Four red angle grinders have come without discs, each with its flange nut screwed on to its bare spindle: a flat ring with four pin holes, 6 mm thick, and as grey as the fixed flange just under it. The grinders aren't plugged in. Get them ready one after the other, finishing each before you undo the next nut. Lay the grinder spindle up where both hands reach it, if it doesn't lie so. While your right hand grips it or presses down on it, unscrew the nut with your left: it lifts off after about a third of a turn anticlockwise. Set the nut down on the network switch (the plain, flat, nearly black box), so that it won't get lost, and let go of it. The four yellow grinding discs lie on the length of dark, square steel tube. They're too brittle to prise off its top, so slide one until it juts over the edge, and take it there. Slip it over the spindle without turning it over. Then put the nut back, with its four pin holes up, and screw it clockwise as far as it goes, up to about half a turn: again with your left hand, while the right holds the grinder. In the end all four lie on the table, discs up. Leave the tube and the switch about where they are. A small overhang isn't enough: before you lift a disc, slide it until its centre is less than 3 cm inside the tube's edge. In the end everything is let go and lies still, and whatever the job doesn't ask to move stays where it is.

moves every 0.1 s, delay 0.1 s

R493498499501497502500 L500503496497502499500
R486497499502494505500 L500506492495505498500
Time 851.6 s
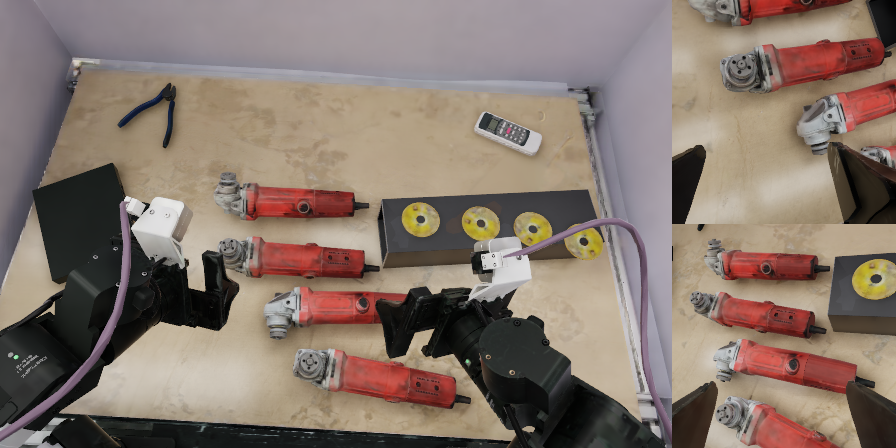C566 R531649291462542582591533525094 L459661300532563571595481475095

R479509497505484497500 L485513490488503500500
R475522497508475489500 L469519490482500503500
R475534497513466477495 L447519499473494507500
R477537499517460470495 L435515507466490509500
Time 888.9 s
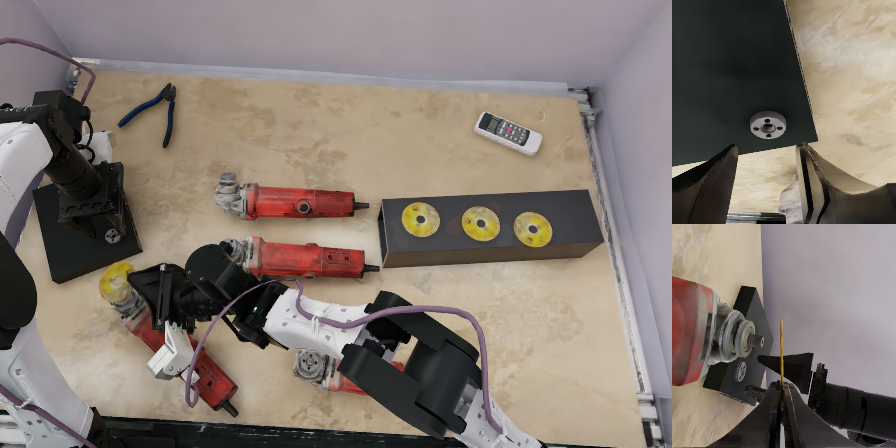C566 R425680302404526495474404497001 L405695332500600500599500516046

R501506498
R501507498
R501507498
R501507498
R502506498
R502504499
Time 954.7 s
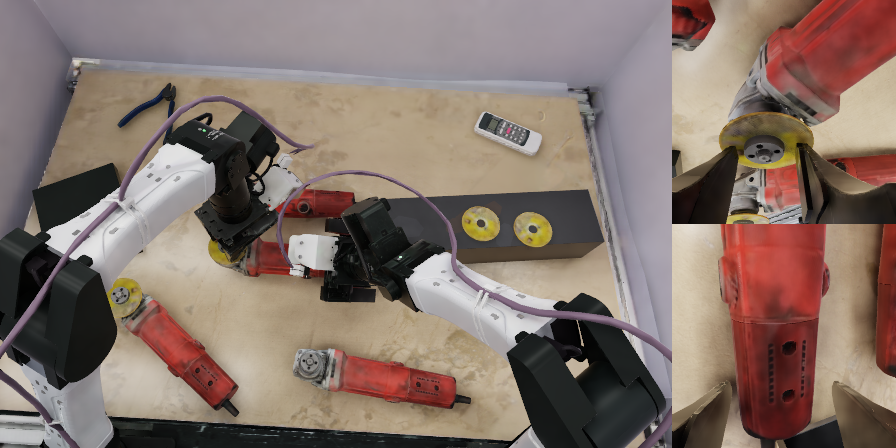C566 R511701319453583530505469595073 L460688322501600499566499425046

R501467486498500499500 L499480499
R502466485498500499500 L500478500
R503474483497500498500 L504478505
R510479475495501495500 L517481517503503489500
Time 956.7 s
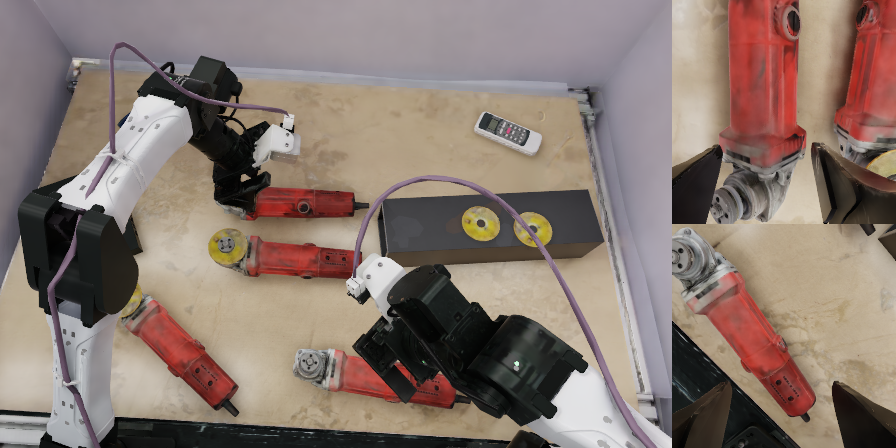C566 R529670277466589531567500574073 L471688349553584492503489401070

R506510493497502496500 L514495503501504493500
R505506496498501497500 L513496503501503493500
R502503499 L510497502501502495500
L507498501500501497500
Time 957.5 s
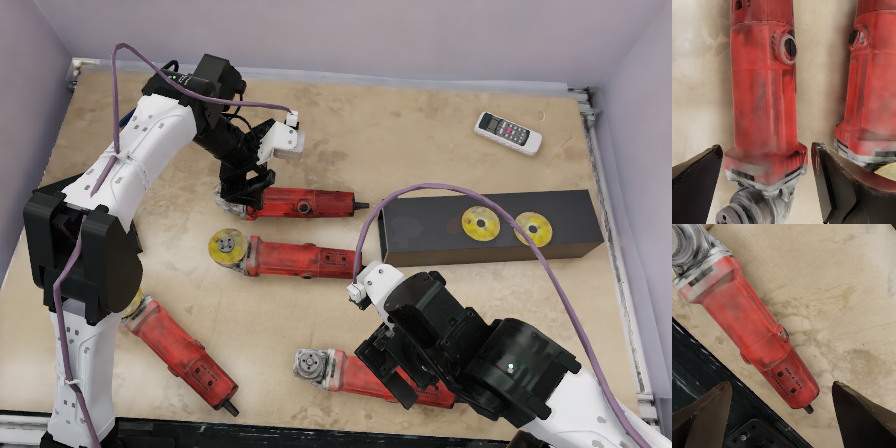C566 R530672276470591529568499574073 L475687349558581491500489401070

hold
hold
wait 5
L502504505503500500500
L505507510505500499500
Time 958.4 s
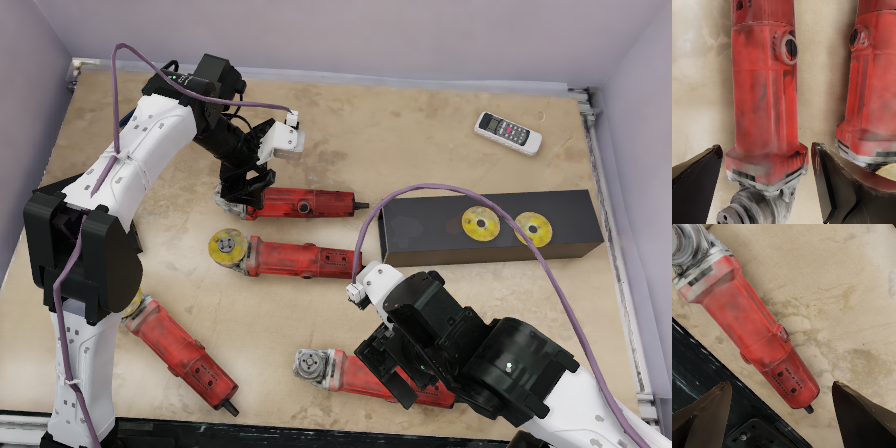C566 R530672276470591529568499574073 L475687350559581492500490400070

L510516509504499499500
L515524506503499500500
L516531499500499501500
L516535494498499501500
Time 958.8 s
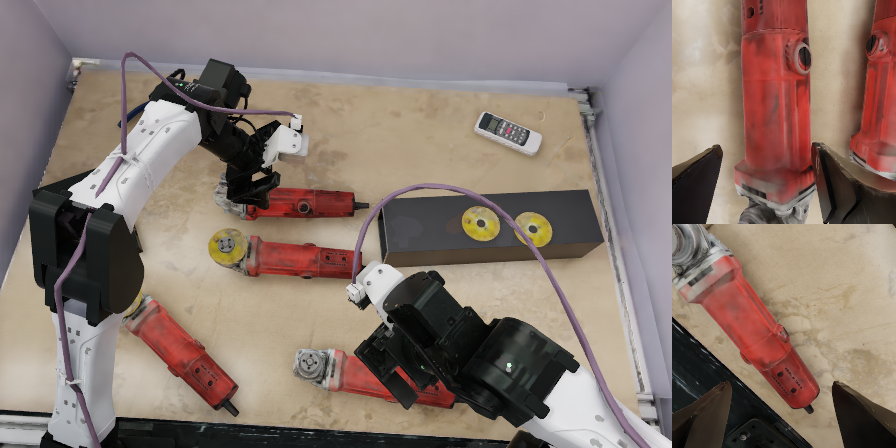C566 R530672276470591529568499574073 L479693350560580493498493400070

L510531494497499502500
L505526496497498502500
L501518499498498502500
L499512499498498502500
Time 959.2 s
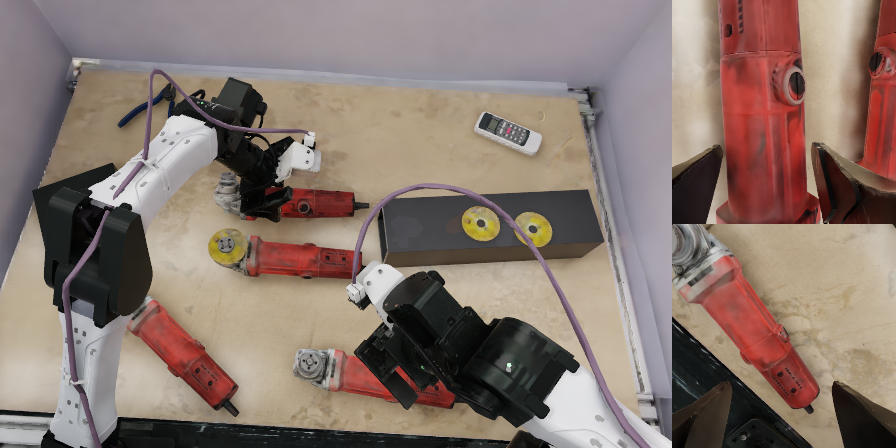C566 R530672276470591529568499574073 L481698349559580492498491400070

L498508499498498502500
L498508499498498502500
L498508499498498502500
L498508499498498502500
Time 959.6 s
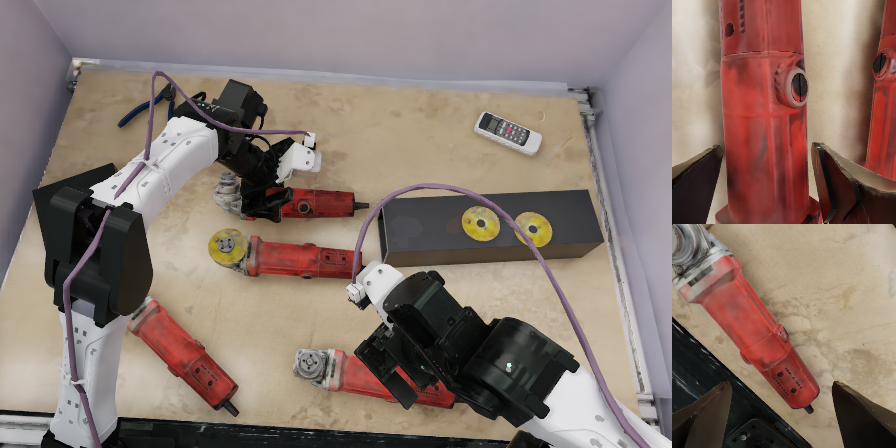C566 R530672276470591529568499574073 L481699349559580492499491400070

L498507499
L499506498
L499503498
hold
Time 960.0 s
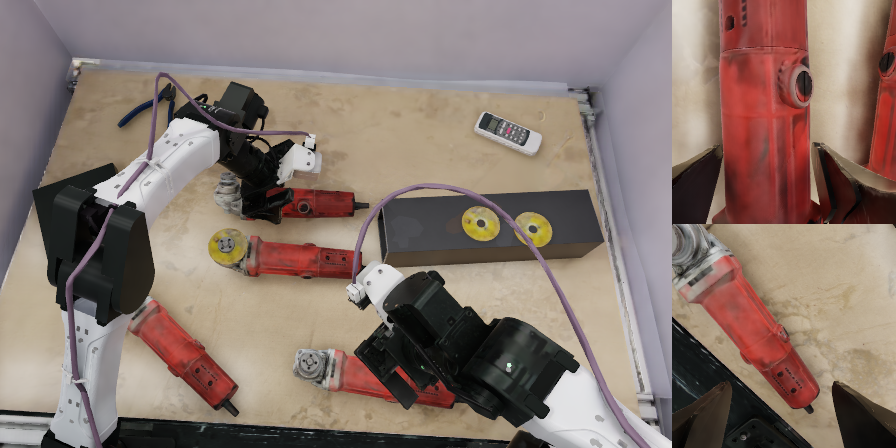C566 R530672276470591529568499574073 L481701349558581492500489401070

hold
L501498501
L500498501
L500498501
L500498501
hold
L500498501
L500498501
L501498501
L500498500501500500460
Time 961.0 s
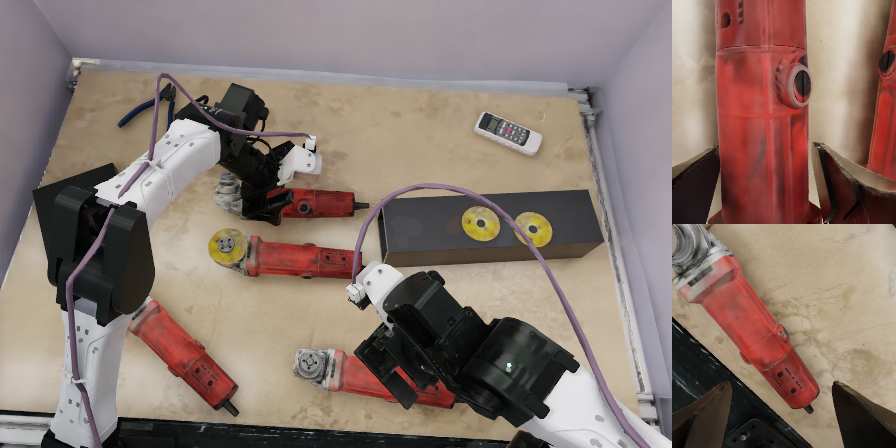C566 R530672276470591529568499574073 L481701349558581491500489401070

L500498501501500500460
L500498500500500500460
L500498500500500500460
L501498500500500500460
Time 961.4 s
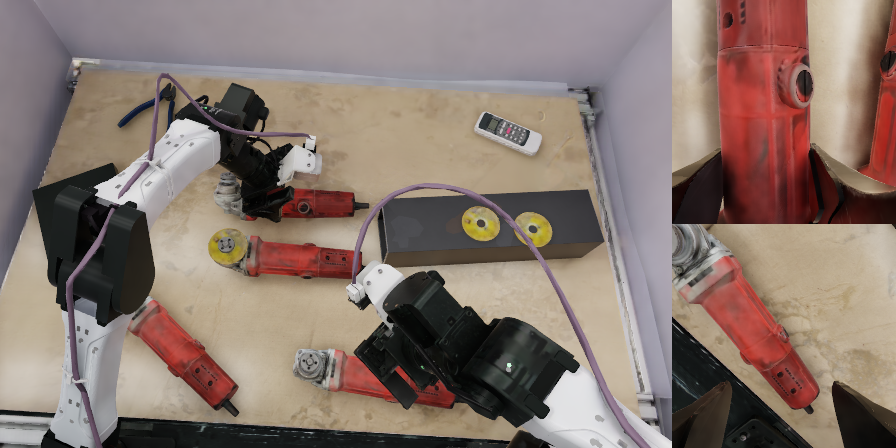C566 R530672276470591529568499574073 L481701349558581492500490401057

L500498500500500500460
L508481504503501494490
L515464508506502489490
L516449506507502488490
L517434505508502486490
L515420504510502486490
L515406505512502485490
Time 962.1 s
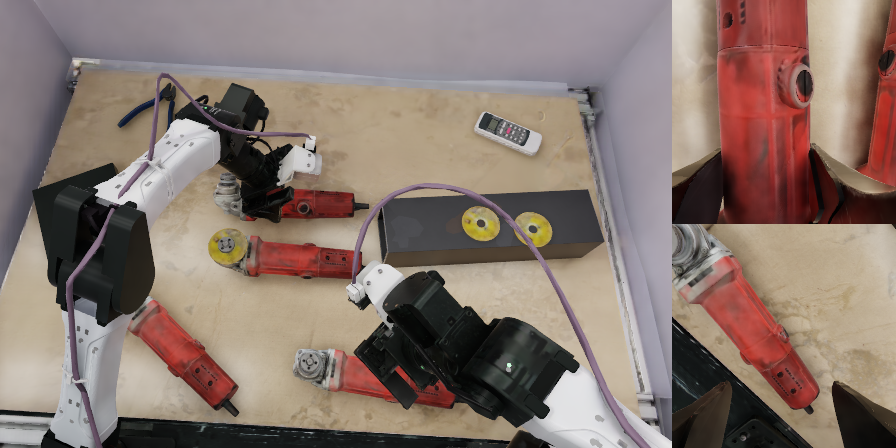C566 R530672276470591529568499574073 L480701348557581490500488401057

L516384523526502484490
L518363541540501483490
L519350537553501483490
L520341529563500484490
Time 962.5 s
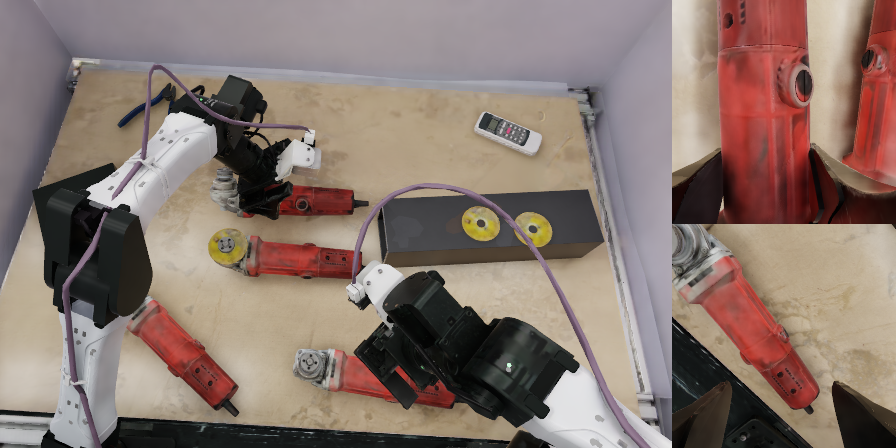C566 R530672276470591529568499574073 L480689351558582501501501400057

L520347511567500484490
L521359497566499485490
L522376487563498484490
L521388484563496484490
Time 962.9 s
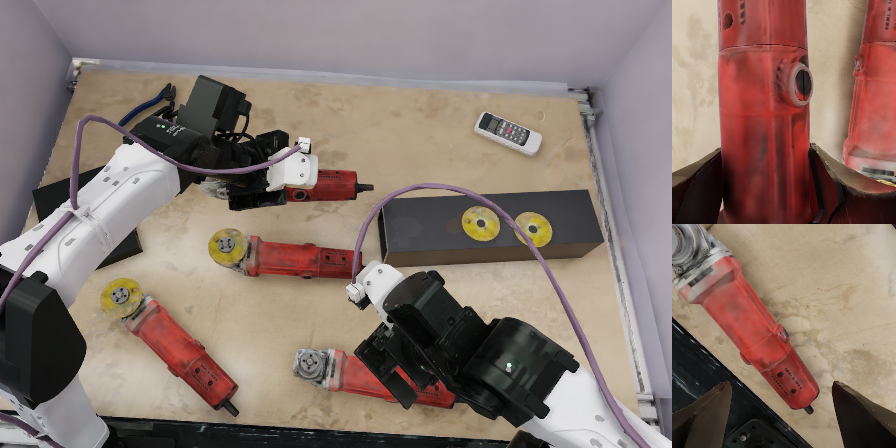C566 R530672276470591529568499574073 L481672340559577526500532405057

L518394480560494483490
L516391478559493481490
L519383479557493477490
L522377481556493472490
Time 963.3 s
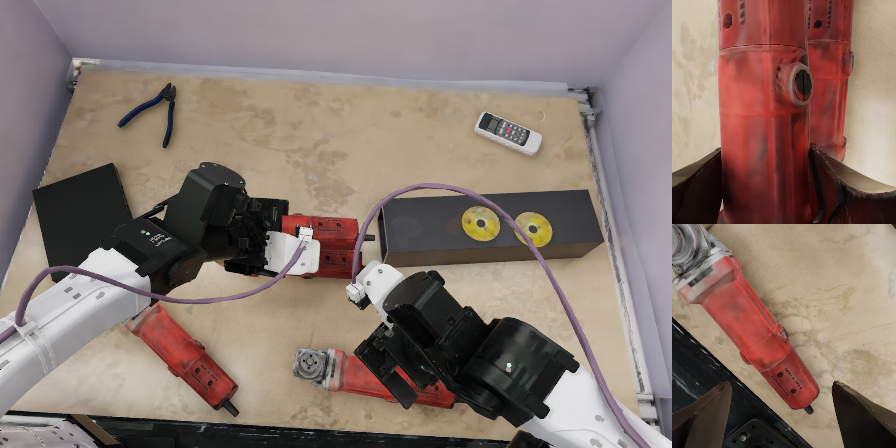C566 R530672276470591529568499574073 L480672316556571542495553415057

L530380484552494465490
L536388485548496460490
L534413501541496461490
L531435515536495463490
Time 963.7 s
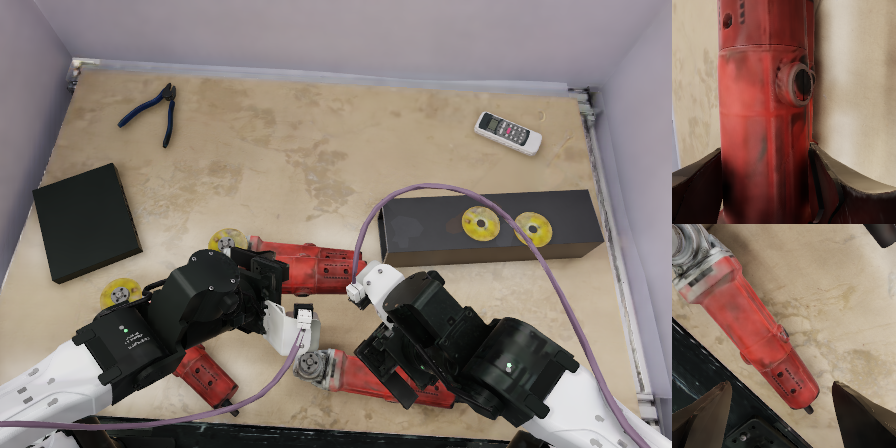C566 R530672276470591529568499574073 L485672300564560548495565425057

L524455529531493467490
L522468536530492470490
L524475536528493472490
L524482534526494474490
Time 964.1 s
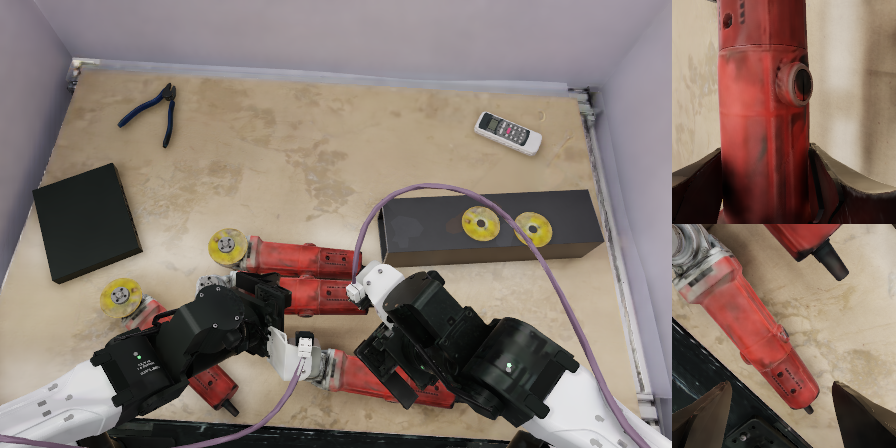C566 R530672276470591529568499574073 L485682300563560550496566425057

L521486530523495477490
L518489527520496480490
L514491522516496484490
L511487520514496486490
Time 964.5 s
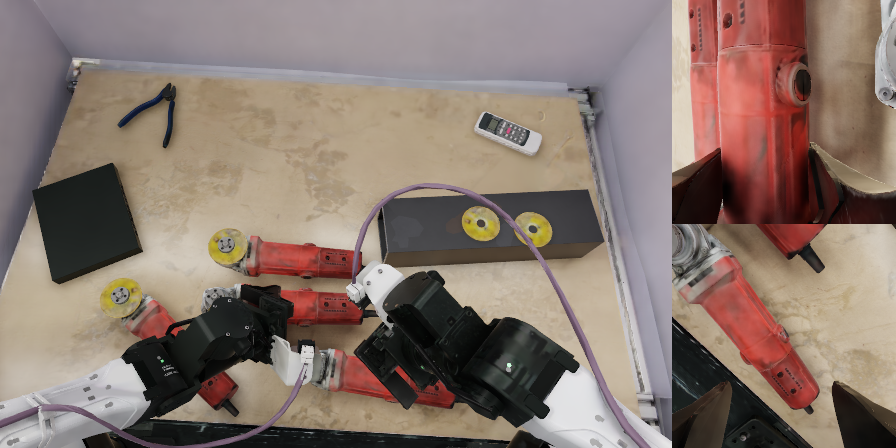C566 R530672276470591529568499574073 L481700297558567546492561421057

L513474520513497486490
L506488512508498492490
L502495508505498495490
L498502504502498498490
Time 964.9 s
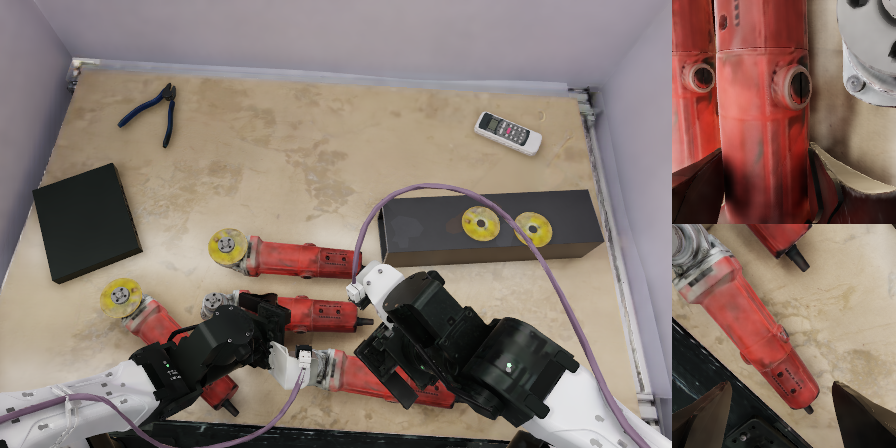C566 R530672276470591529568499574073 L482700297559565548495562422057

L498502504502498498490
L498502504502498498490
L498502503502498498490
L498502503502498498490
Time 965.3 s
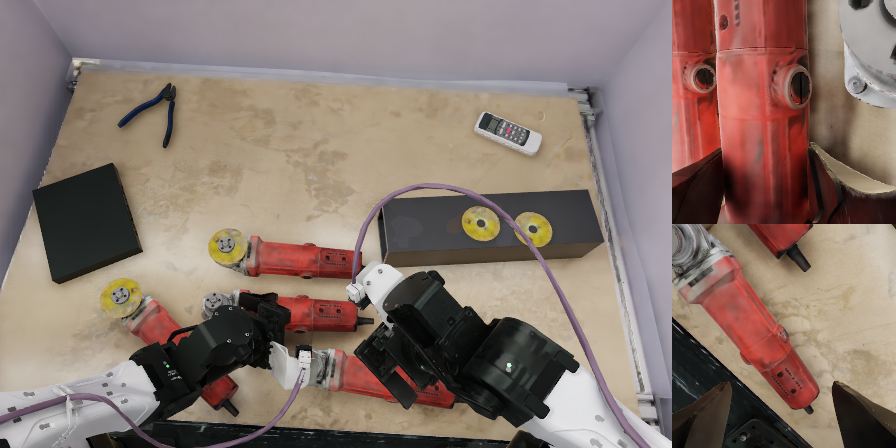C566 R530672276470591529568499574073 L482700298560564548495563422057

L498502503502498498490
L497502504502498499490
L497502503
L497502503
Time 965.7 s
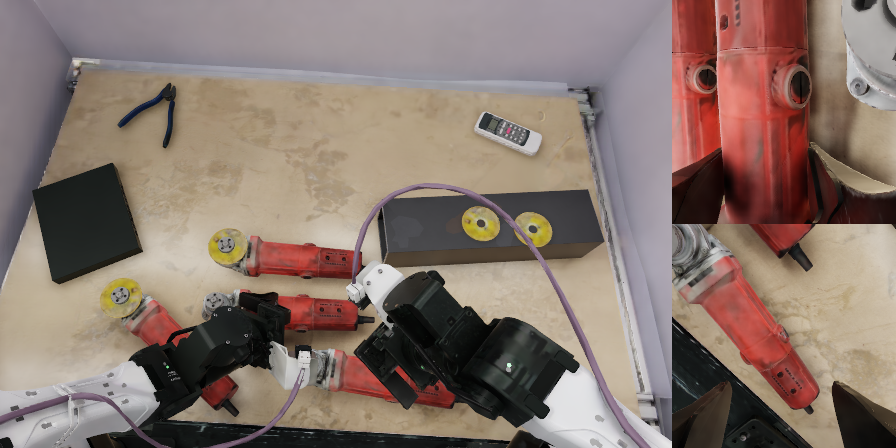C566 R530672276470591529568499574073 L482700298560563549496564423057

L497502502
L497502501
L497502501
L497503500
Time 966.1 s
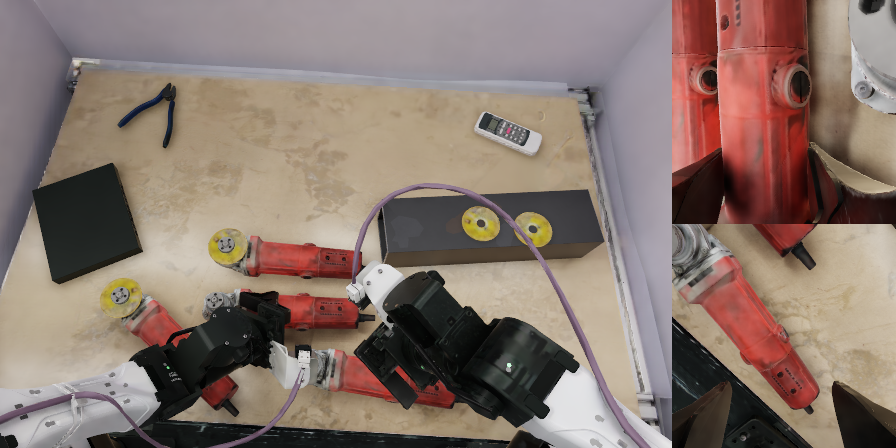C566 R530672276470591529568499574073 L482700298561562550497565424057

L497503500
L497503500499499501514
L497502500499499501514
L497503499499499501514
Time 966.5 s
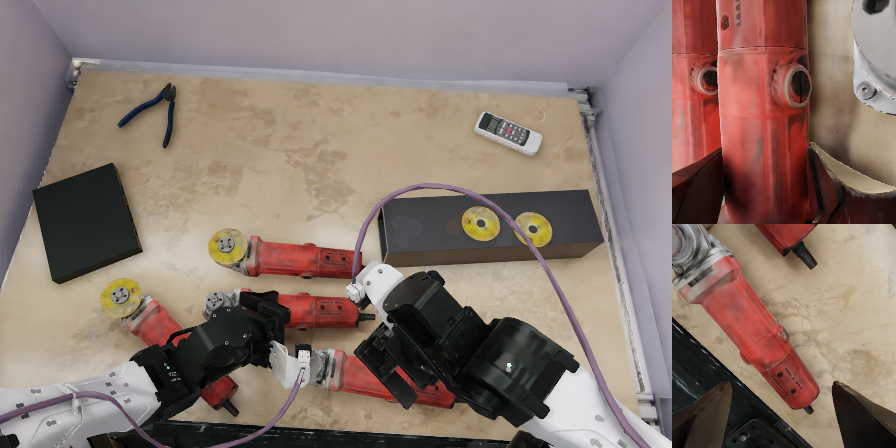C566 R530672276470591529568499574073 L482699300561560552499566425068

L496506496497500502500
L496507495497501503500
L496507495497501503500
L496507495497501503500
L496507495497501503500
L496507495497501503500
L496507495497501503500
L496507495497501503500
L488513489494500507500
L481518483491500511500
L473511474491499512500
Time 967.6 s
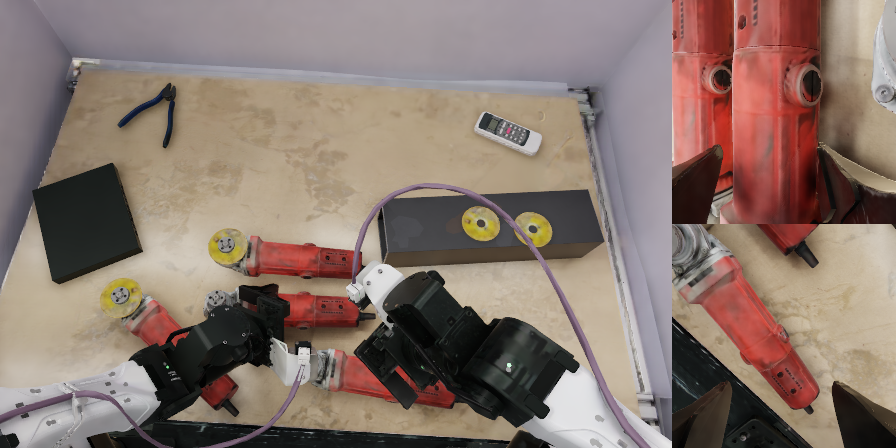C566 R530672276470591529568499574073 L482699300561560552499566425069

L465503465490499513500
L464495465488496513500
L470486470486493511500
L477485479482486510492
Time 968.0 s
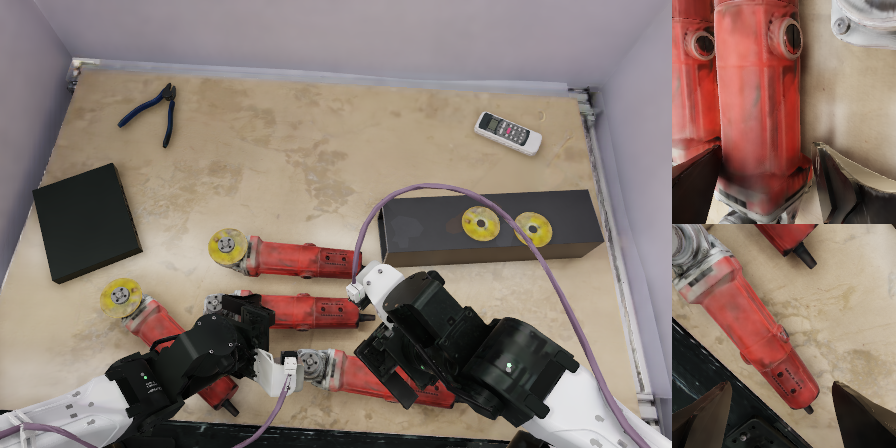C566 R530672276470591529568499574073 L474696293555567550497562421070

L480485484477481511492
L483483488476477509488
L484482490475476509493
L482482492475475508489
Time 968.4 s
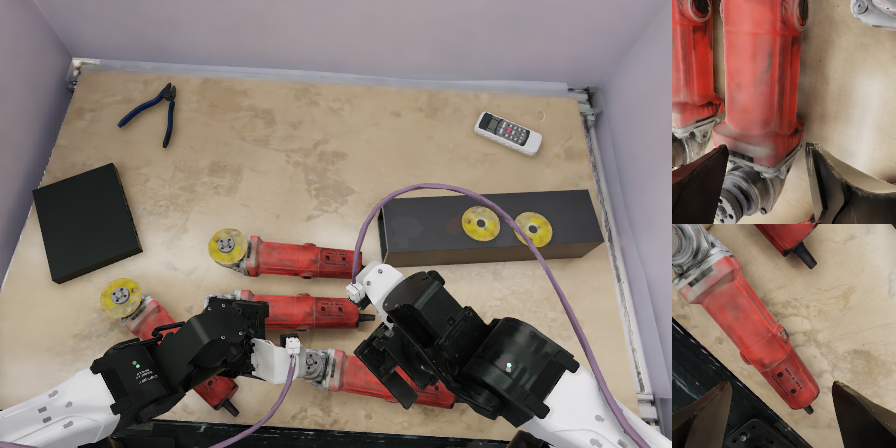C566 R530672276470591529568499574073 L470691292537582543510543410056

L481481493475474508493
R486497504500498507500 L480479494475473508492
R471494508501495514500 L483478492475474508500
R457496516504484522500 L483478490475475508500
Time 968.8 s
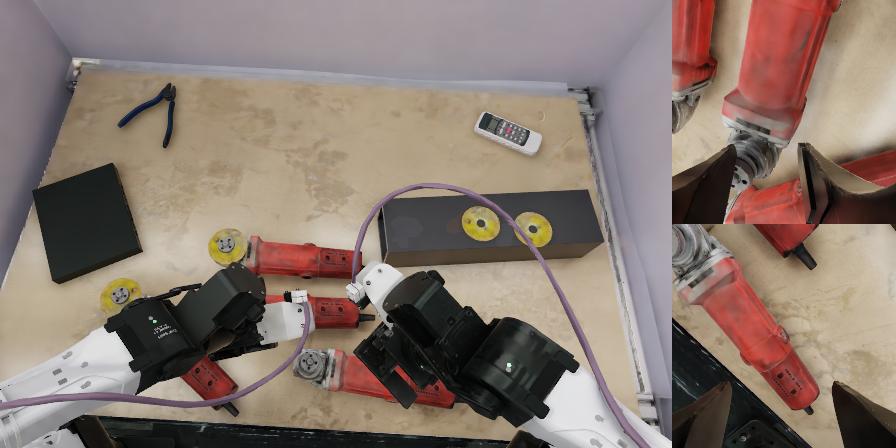C566 R526671277464589528565502576073 L466686294520592533532525409047

R449499523506474528500 L482478488474475508500
R452508530510463530500 L482476487474475508500
R456515535514455531500 L484474487473475507500
R462523541518453527500 L489474495477475505500
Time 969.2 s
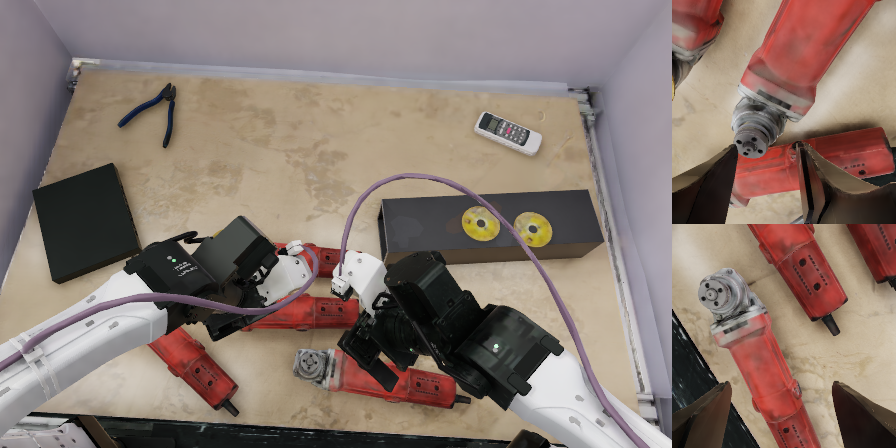C566 R517675284441578521545511589073 L462682296507598518551512415047

R466527546521454524500 L493475502480475503500
R473526536518464518500 L492482503485481502500
R479523524513473514500 L490488500489487501500
R485511511510483511500 L491493491492493500500
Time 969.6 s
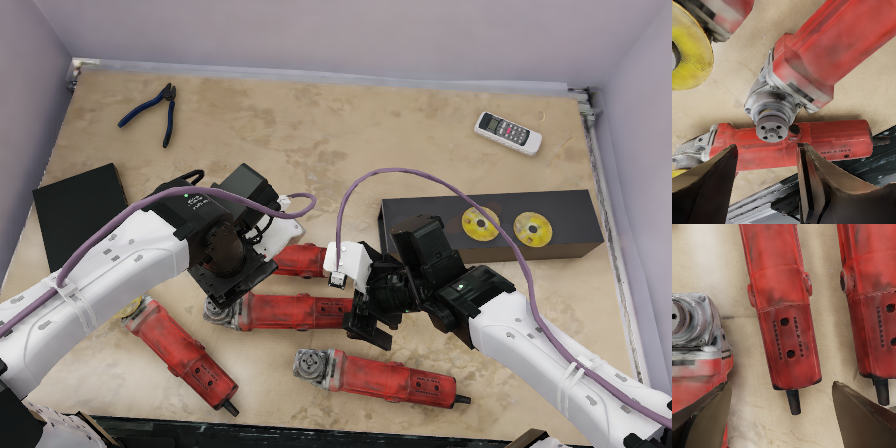C566 R511687296426567506512505599073 L460680302501600505568503427047

R490504503506490508500 L495493488494497500500
R495499501503494506500 L499492489496499499500
R499500498501497504500 L500492489496500499500
R501502497499498503500 L500492490496501499500
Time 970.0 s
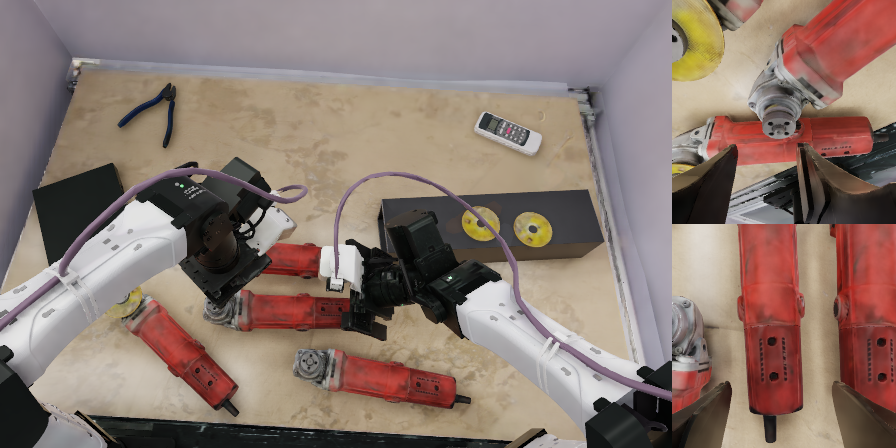C566 R508688298423563504504498600073 L459680301500600503571502429047

R501502497498499502500 L500492490496501499500
R502502497498499502500 L500492490497501499500
R502503496498499502500 L500492490497501500500
R502503496 L500492492
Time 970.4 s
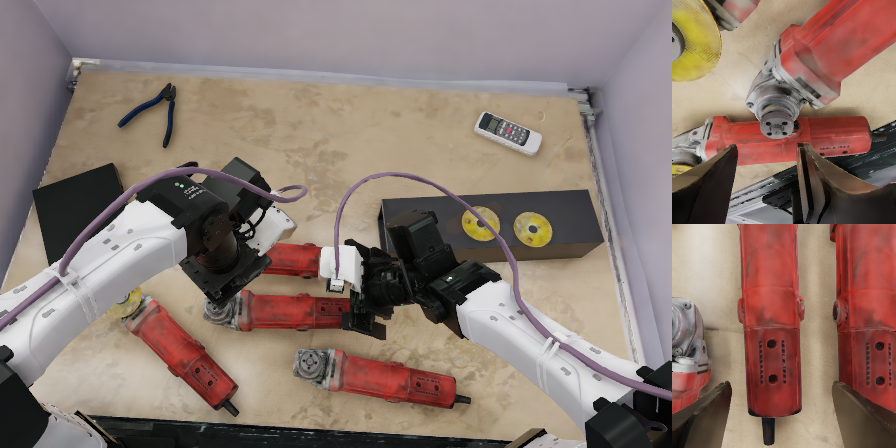C566 R508688298422562503503498600073 L459680300500600501571501429047

R502502497 L500492494
L501493498
L502493501
L503494502
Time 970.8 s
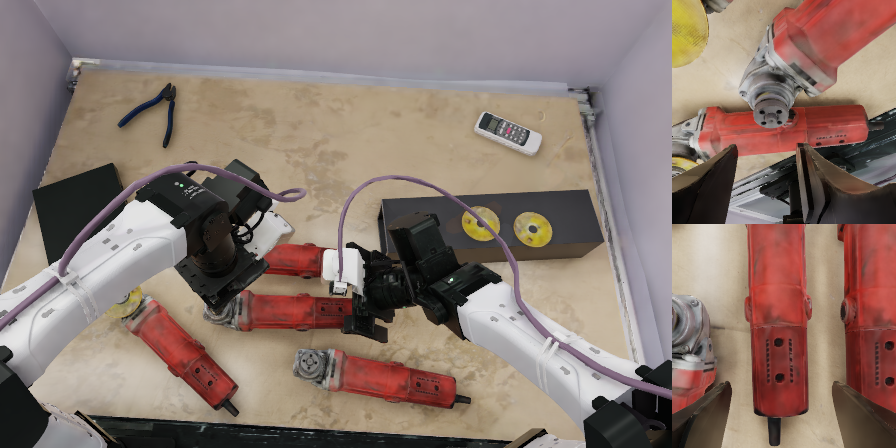C566 R508688297421562502502499600073 L458679298499600498571499429047

L502496502
L501497501
L501498501
hold
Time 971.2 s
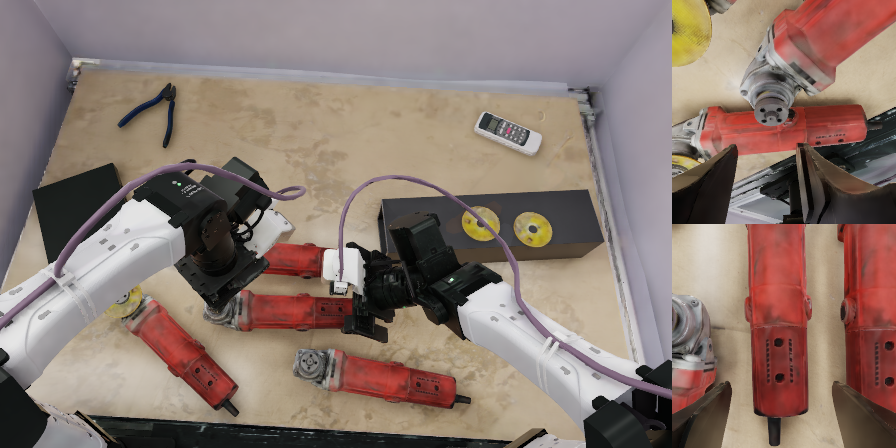C566 R508688297421562502502499600073 L458678299500600500571500429047

hold
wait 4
R498501504502500501500
R496503507504500502500
R496512507504500502500
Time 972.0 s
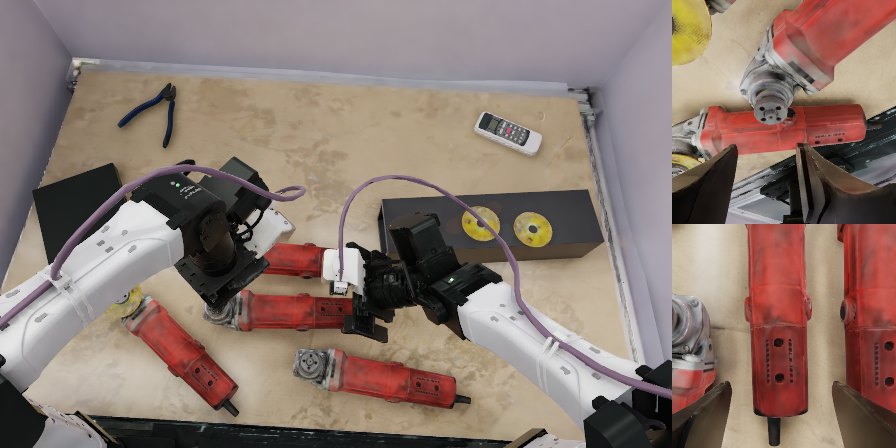C566 R508688298421561502502498600073 L458678299500600500570500429047

R498522505503500502500
R501531499500500500500 L501502502500500499500
R503535496499500499500 L503504503501500499500
R502527497499500499500 L503509503
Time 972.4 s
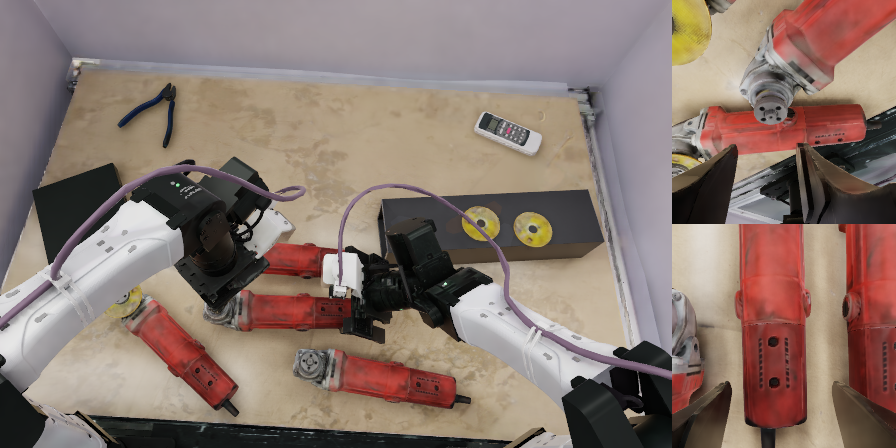C566 R508698297421562502502500600073 L458678299500600500570500429047

R501519498 L504513503
R500509501 L503518501
R499504501 L501522499
R500502501 L500523498
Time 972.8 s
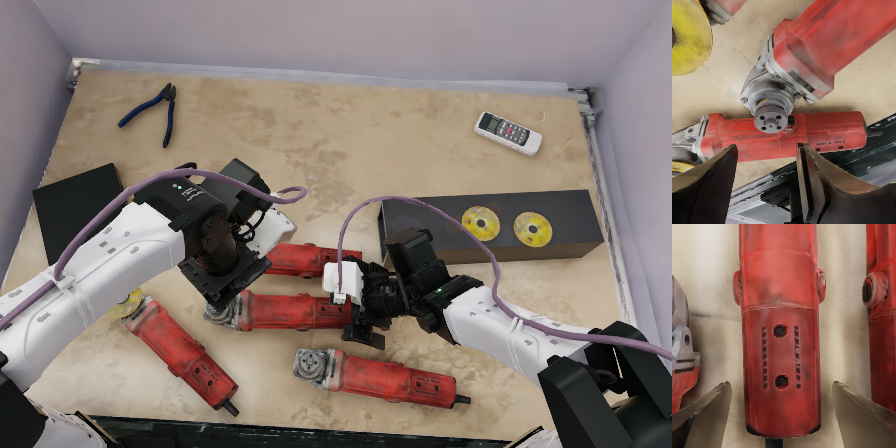C566 R508701297421562502502500600073 L459681299501600501570500429047

R500502500 L499522497499500501500
R501503498 L499518498
R501503498 L499515498
R501503498499500499460 L499511499
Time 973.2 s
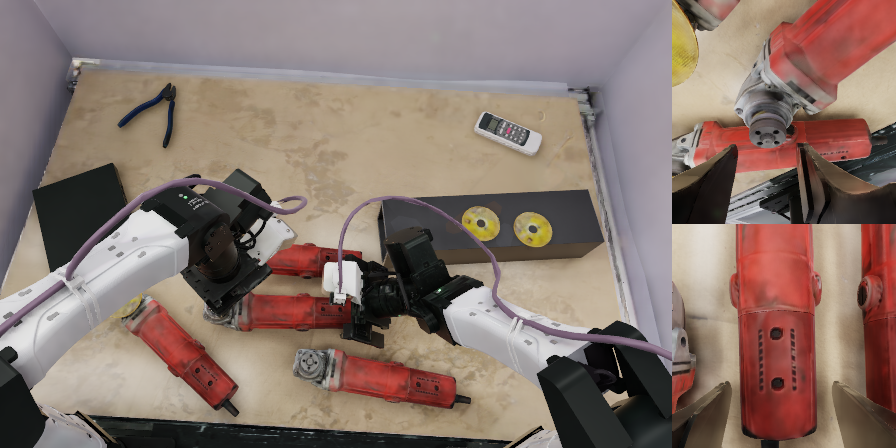C566 R508701297421562502502499600068 L459685298501600501570500428047

R500502499499500500460 L499509499
R500501500499500500460 L499508499
R500501500499500500460 L499507499
R500501500499500500460 L499507498
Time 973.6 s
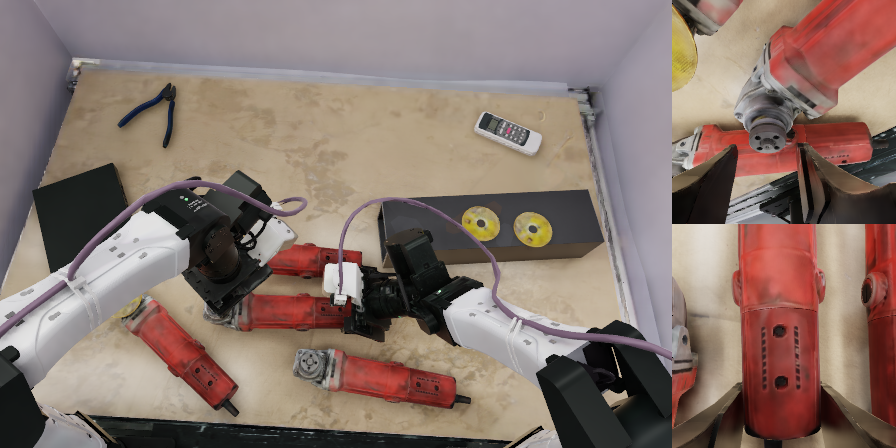C566 R508701297421562502502499600050 L459685298501600501570500428047

R500501500499500500460 L499507498
L499505499
L499504500
L500502500
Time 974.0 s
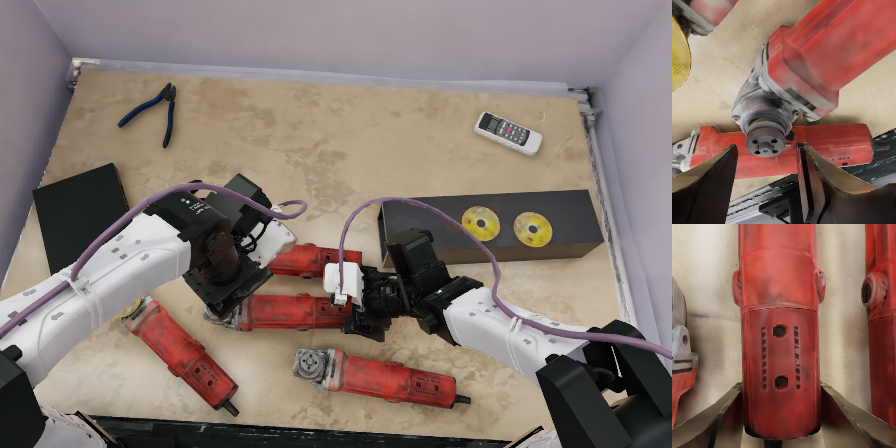C566 R508701297421561502502500600050 L459686298501600501570500428047

L500502500
L499502500
hold
hold
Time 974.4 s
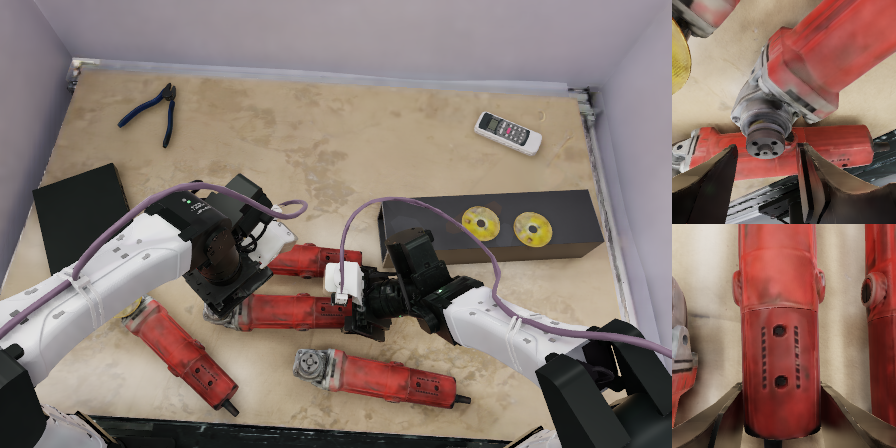C566 R508701297421561501502500600050 L459687298501600500570500429047

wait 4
L500500501
L500501501
L500502501
hold
hold
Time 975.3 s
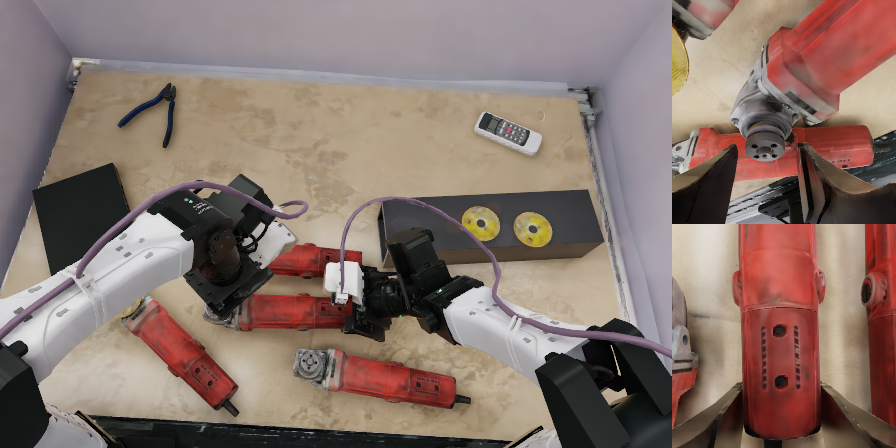C566 R508701297421561501502500600050 L459687298501600500570500429047

hold
hold
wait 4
L499501499499500500460
L499501499499500500460
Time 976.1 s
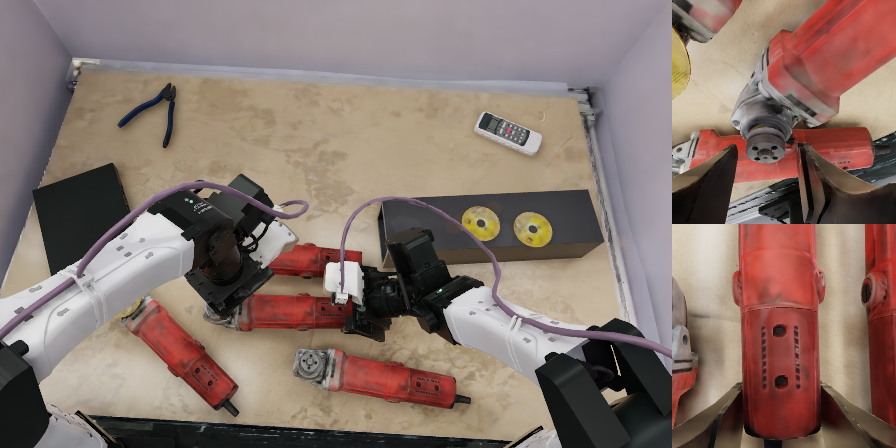C566 R508701297421561501502500600050 L459687298501600500570500429035

L499500499499500500466
L500500499499500500474
L500500499499500500474
L500500499499500500474
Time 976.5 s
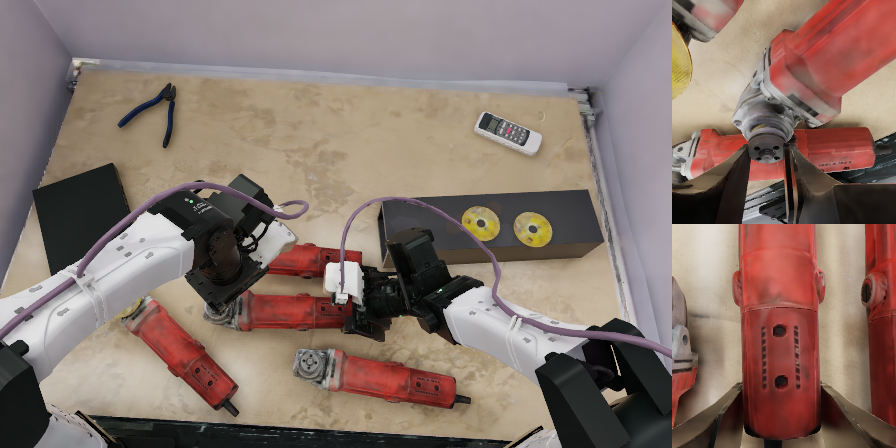C566 R508701297421561501502500600050 L459687298500600501570500429027

L500500500499485500490
R500500500 L499500501499469499490
L499500501499448499490
L498500501499433499490
L499500500499424499490
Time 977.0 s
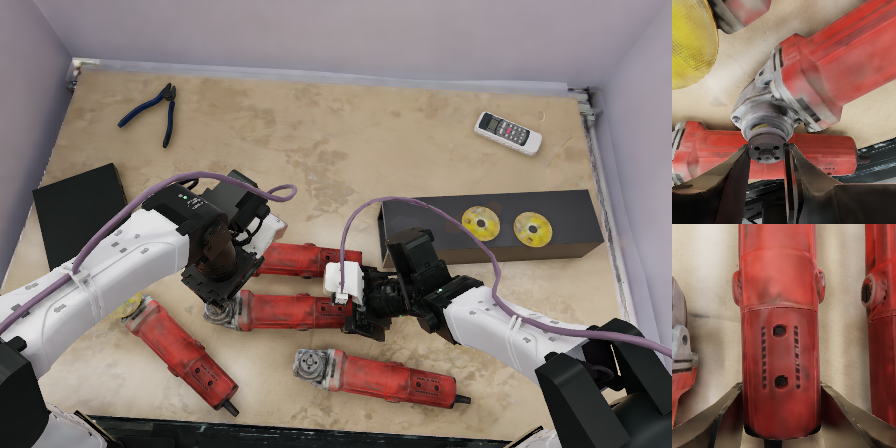C566 R508701297421561501502500600050 L458687298501600500590499456027

L499500500499420499490
L499499499499418500490
L500499498500417500490
L500498498500417500490
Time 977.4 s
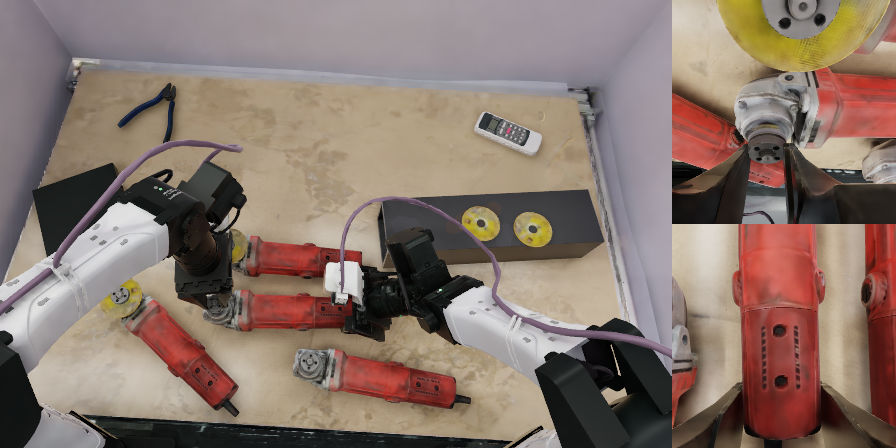C566 R508701297421561501502500600050 L457687298501600500592499538027

L501498498500416500490
L501499498499423500490
L501500498499429500490
L501501499499450500490
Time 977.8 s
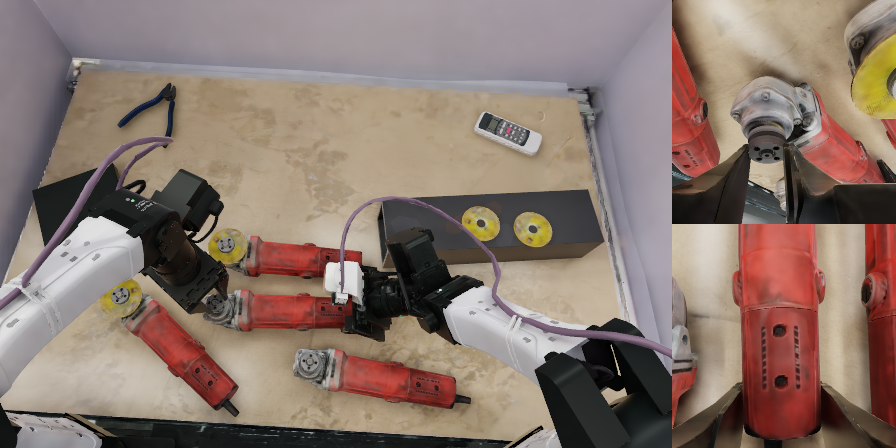C566 R508701297421561501502500600050 L457687298500600500552500585027

L501502500499468500490
L502501500500483499490
L502501500500491499490
L502501500501495499490
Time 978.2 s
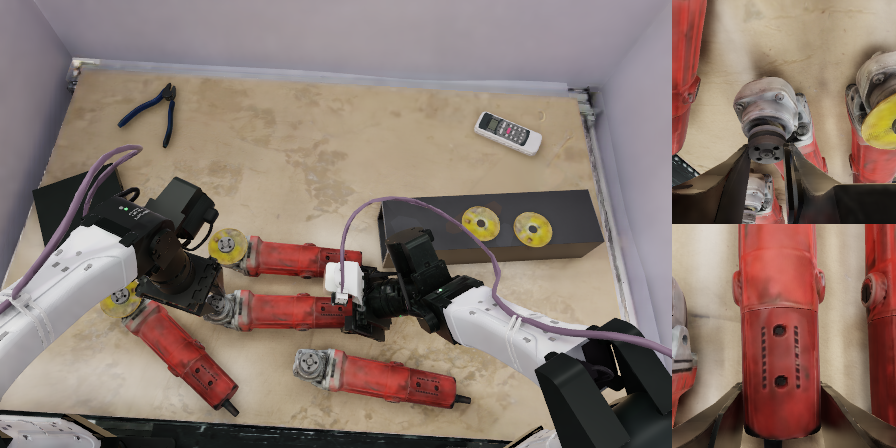C566 R508701297421561501502500600050 L457687297499600499529501596027

L502501501501497499490
L502501501
L502501501
L502501501
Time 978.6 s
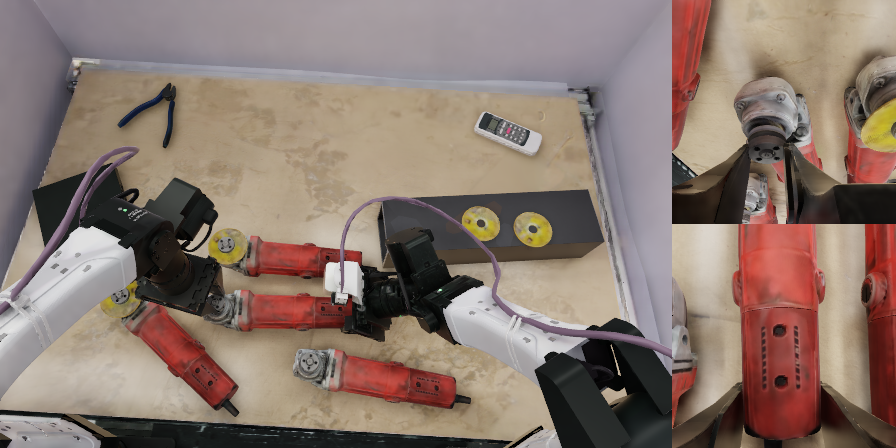C566 R508701297421561501502500600050 L457687297499600499527501596027

L502501501
L502501501
L502501501
L502501501
L501497499500501500490
L500493498
L500490496499501500490
L499487495
L493481506501502500490
L486475516503503499490
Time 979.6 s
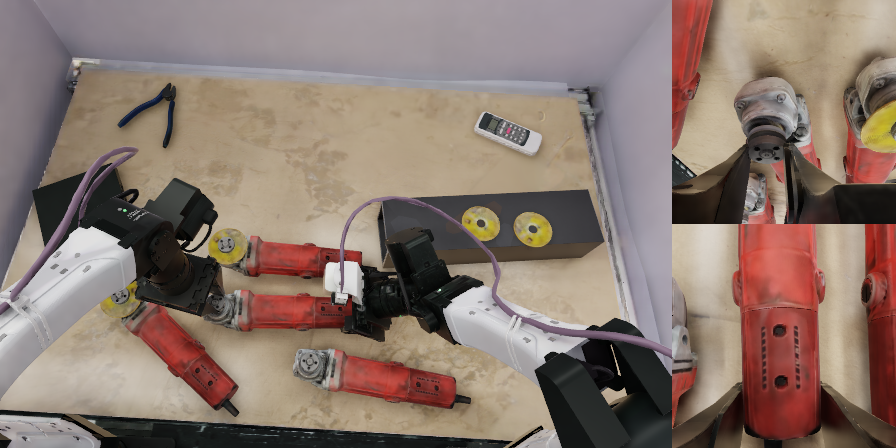C566 R508701297421561501502500600050 L457687297499600499526501597027

R500500500500500500525 L467480527503515499490
R500500500501500500525 L449489535503528500490
R500500500501500500523 L437502535501543502490
R498498498 L435509533500553502490
